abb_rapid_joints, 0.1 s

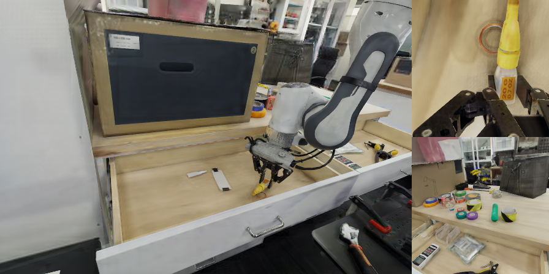R joints 23 34 4 -137 -19 169 111, 410 241 -135, -1 0 -100, 92 38 -1, 27. Camera 33 705 311, 78 -42 -47, -43 -90 10
MoveAbsJ [22.5,33.7,4.1,-136.6,-19.1,169.2,110.9], vmax, fine, tool0;
g_MoveTo 26.9;

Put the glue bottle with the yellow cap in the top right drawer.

MoveAbsJ [20.7,29.0,6.3,-138.4,-17.9,166.2,109.8], vmax, fine, tool0;
g_MoveTo 0.4;
